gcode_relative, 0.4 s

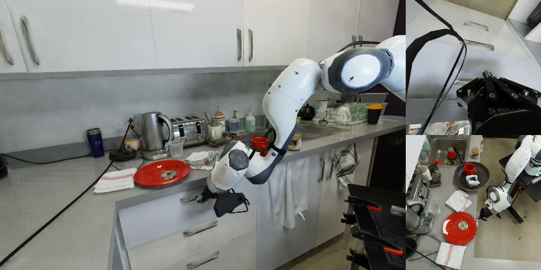R 736 134 -96, 59 -24 -77, 39 92 1, 0. Camera 359 699 381, 51 -82 -25, -86 -51 -7

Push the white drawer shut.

G91 G1 X12.9 Y-9.7 Z0.1 A-0.2 B-0.7 C-0.2 S0.0
